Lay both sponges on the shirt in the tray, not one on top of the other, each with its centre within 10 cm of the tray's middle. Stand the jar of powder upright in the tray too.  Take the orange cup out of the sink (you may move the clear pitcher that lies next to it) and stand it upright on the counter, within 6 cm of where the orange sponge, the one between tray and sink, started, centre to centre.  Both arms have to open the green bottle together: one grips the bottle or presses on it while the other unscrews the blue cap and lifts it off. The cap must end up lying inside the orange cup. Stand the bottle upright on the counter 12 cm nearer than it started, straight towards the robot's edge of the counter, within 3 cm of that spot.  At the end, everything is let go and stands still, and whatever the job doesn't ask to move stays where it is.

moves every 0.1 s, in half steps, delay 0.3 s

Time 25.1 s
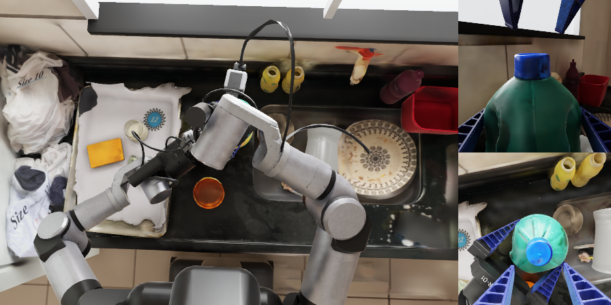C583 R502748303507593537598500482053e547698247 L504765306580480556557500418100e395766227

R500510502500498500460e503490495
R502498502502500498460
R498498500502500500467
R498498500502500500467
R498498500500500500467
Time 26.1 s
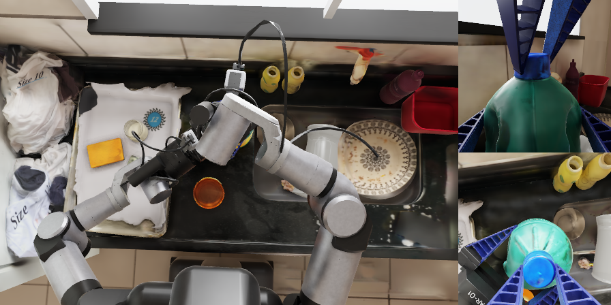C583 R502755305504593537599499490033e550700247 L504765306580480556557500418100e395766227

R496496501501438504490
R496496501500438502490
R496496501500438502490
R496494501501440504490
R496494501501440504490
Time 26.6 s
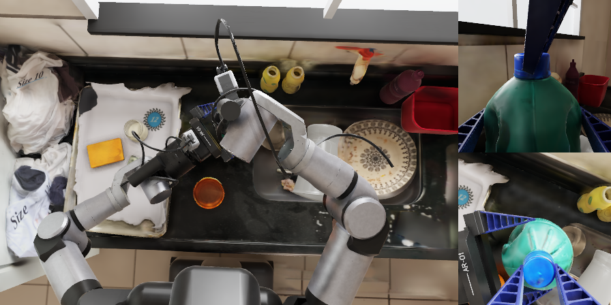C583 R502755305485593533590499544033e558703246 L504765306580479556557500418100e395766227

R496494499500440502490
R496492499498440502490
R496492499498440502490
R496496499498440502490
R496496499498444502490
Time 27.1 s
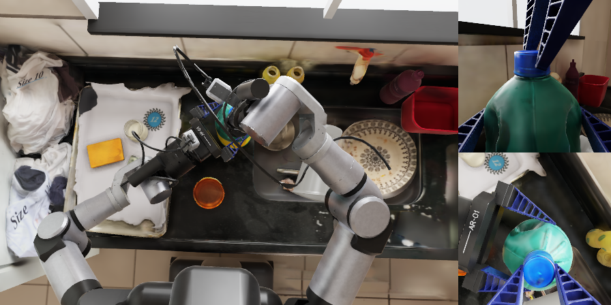C583 R502754305469593519550499587033e560705246 L504765306580480556557500418100e395766227

R496496499498452502490
R496482499498474500490
R496468499
R496464501
R500468498
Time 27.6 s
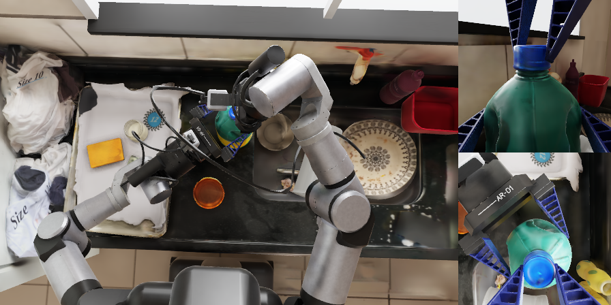C583 R502752304463593501502500600033e550705248 L504765306581480556557500418100e395766227

R502482498e491480495
R502496498e503490495
R506504501
hold
hold
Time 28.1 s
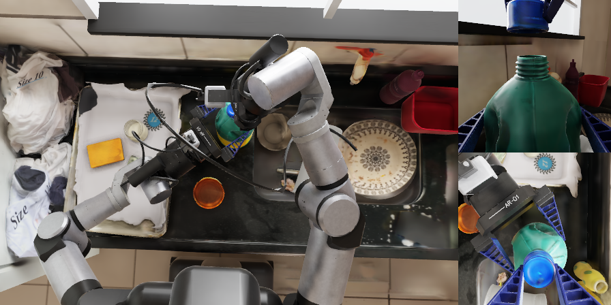C583 R501745304462593500500500600033e545700247 L504765306581480556557500418100e395766227

hold
hold
hold
R515500478 L500500500500500498514
R529500458500498498490
R542510422501494494490
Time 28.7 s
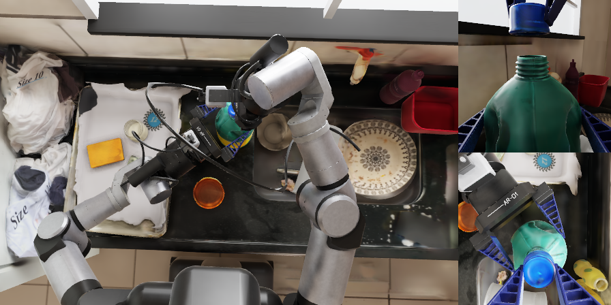C583 R501745304463593500500500600033e547699247 L504765306581480556557500418100e395766227

R542518395501494492490 L500504500
R523544388501492490490 L485488490
R495566390500490488490e566504467 L469474478
R463582404500490488490e526506486 L436470456
R449588422500492488490 L411478439
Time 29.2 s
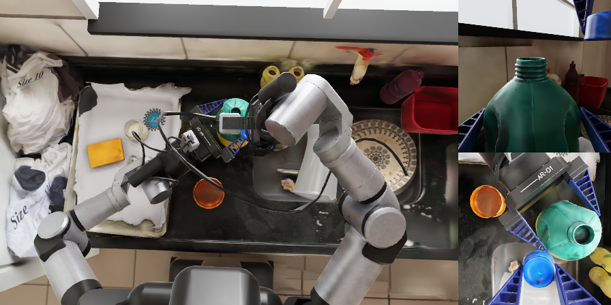C583 R509748288466594500500500600033e567702243 L504764306580479556557500418103e393765226

R436594430499492492490 L389484440
R434594432499494492490 L382484445
R439598438499494490490 L376490462
R442602443501492490490 L376494476
R454610458499496494490 L401498487
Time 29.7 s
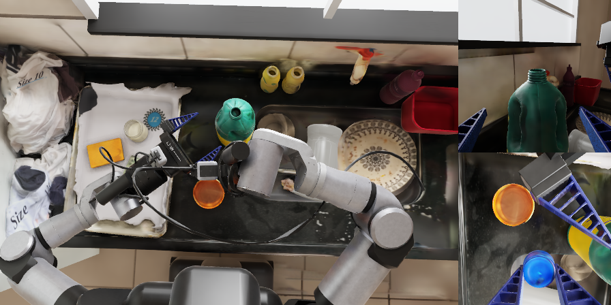C583 R498768267474597499495500600033e571706242 L483758294580478556557500418103e376754215

R463614467e464576519 L428502494
R481590480e479568511 L463502497
R488564485 L488504500
R496530499
R500512498
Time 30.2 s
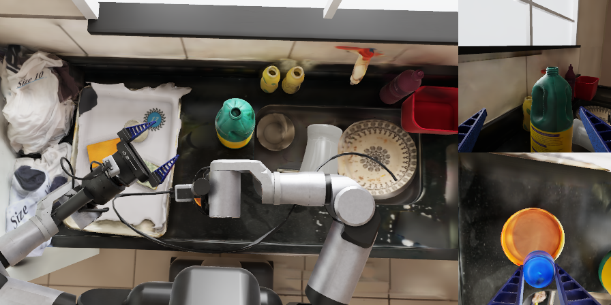C583 R485795257479598499492500600033e560717248 L459755289580478555557500418103e365733207

hold
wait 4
R494522499
R490544497
R491550495
R494544497
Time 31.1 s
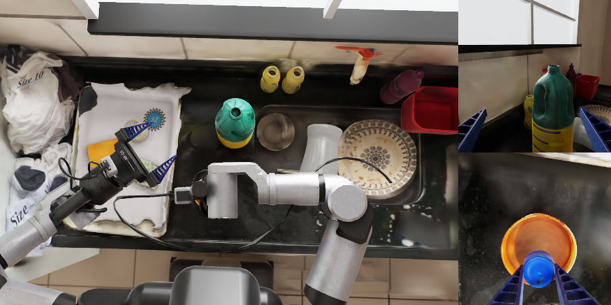C583 R484801256479598498492500600033e558723249 L458756289580479556557500418103e365732207

R494540497
R494538497
R498520498
R500506500
hold
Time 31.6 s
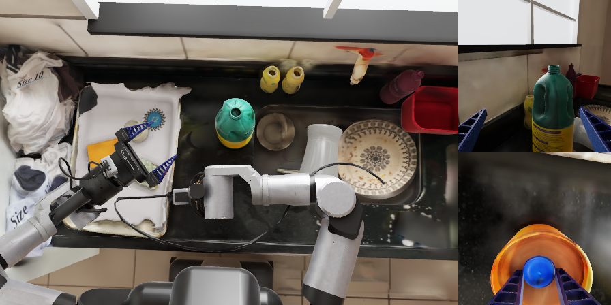C583 R481813255479598498492500600033e556729249 L458756289580479556557500418103e365732207

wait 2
R500498500500498500514
R500496500500498500507
R504476499500500500506
R510456501
R513430504
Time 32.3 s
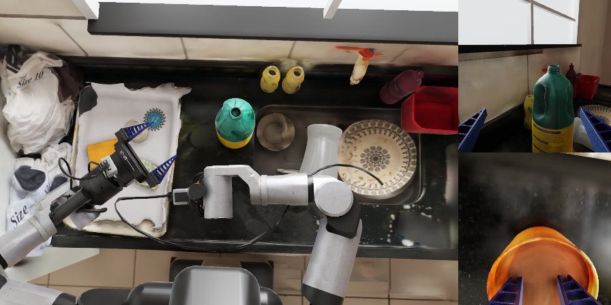C583 R481814255479598498492500600037e555729249 L458756289580479556557500418103e365732207

R514416502
R523408505502498500509
R531406504502498500509
R561430506502500500515e562476478
R590454506502500502510e584492464
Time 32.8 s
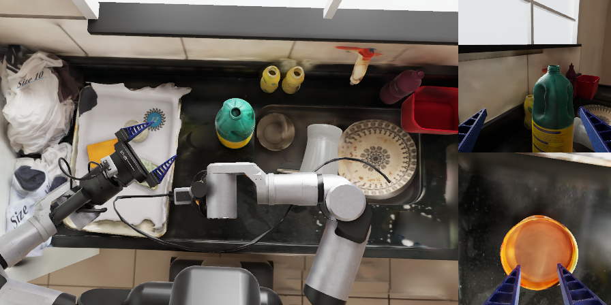C583 R485800255479598497492501600042e560722248 L458756289580479556557500418103e365732207

R605470504500500500514
R605472504500500500509
R579480501500500500509
R555488501500500500505
R526494498
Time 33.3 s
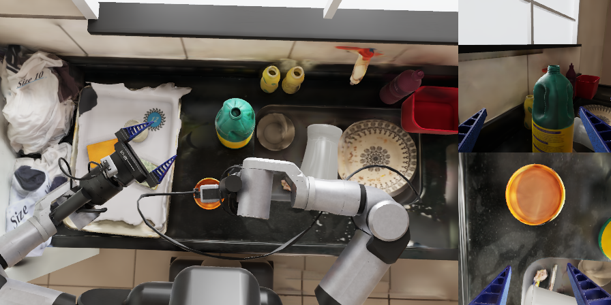C583 R504785257479598498492500600063e576716241 L458756289580479556557500418103e365732207

R510496499
hold
hold
hold
hold
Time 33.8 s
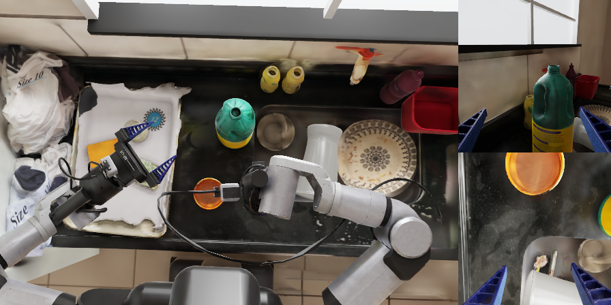C583 R514783258479598499492500600069e585714234 L458756289580479556557500418103e365732207

hold
hold
hold
hold
hold
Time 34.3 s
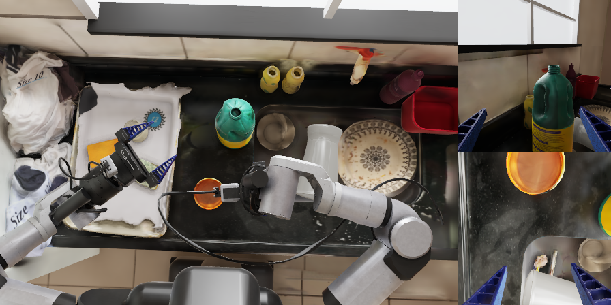C583 R514783257479598498492500600069e585714234 L458756289580479556557500418103e365732207

hold
hold
hold
hold
hold
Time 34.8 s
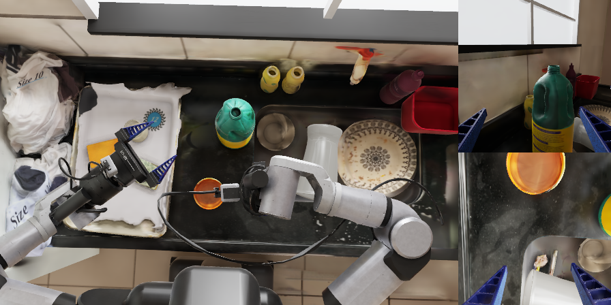C583 R514783257479598498492500600069e585714234 L458756289580479556557500418103e365732207

done
